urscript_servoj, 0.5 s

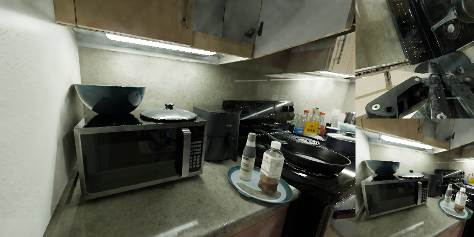R joints 4 -66 -6 -138 -44 116 -44, 325 -157 621, 63 -56 -54, -41 36 -84, 2. Camera 169 468 413, 85 -48 -21, -48 -88 5
servoj([0.0653, -1.1516, -0.0978, -2.4137, -0.7631, 2.0312, -0.7598])
rq_move(249)

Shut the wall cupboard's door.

servoj([0.0673, -0.9497, 0.0576, -2.3154, -0.6842, 2.0214, -0.6100])
rq_move(248)
